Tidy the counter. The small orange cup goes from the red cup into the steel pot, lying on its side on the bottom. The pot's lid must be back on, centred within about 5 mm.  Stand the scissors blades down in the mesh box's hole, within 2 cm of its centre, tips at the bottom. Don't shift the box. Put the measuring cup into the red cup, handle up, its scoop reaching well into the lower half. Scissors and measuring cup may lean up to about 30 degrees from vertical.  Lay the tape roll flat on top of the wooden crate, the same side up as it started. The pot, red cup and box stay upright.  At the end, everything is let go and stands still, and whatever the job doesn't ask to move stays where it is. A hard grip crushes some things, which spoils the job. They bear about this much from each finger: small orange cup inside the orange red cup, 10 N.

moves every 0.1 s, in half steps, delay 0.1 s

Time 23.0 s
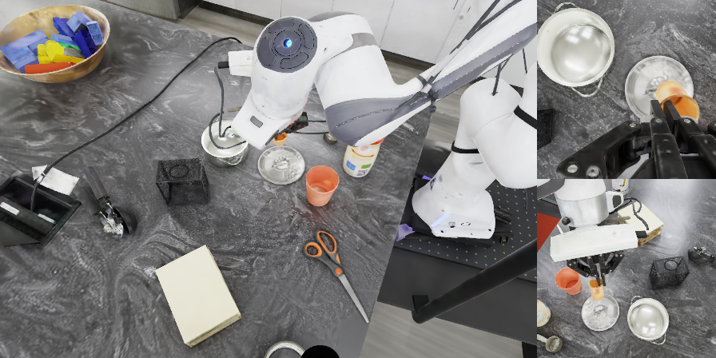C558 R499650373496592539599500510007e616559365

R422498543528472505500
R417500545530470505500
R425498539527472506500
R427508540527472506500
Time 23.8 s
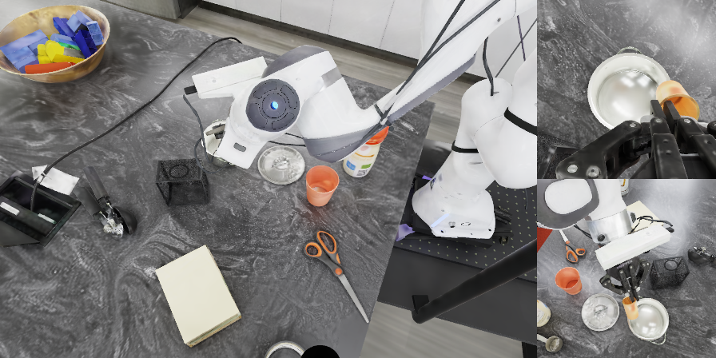C558 R478657385477578559592499538007e602560365

R469502518514488509500
R471500518513488510500
R476500518512490510500
R478500516510490509500
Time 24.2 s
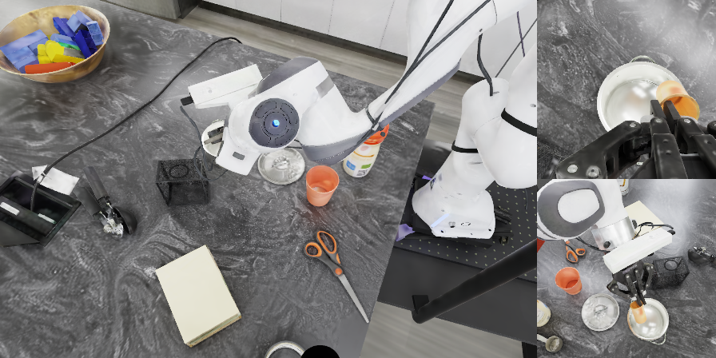C558 R474660387471573562590498544007e599561365

R481496513508492507500
R484494512508494507500
R484494512508494509500
R484496512510492509500
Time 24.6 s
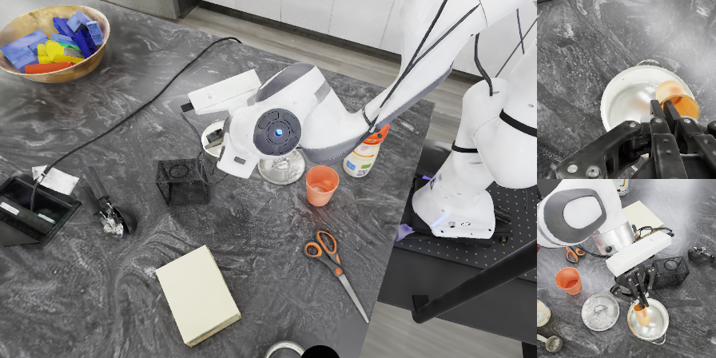C558 R472662388468571563588498547007e597561365

R486494512508494509500
R490490512505496506500
R491484510503498505500
R491480508503498505500
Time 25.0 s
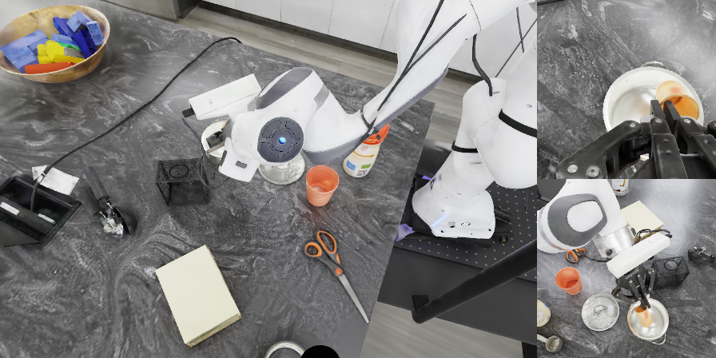C558 R471664389465569564587498549007e596562365

R491480508503498505500
R493480508503498505500
R493480508
R496482507
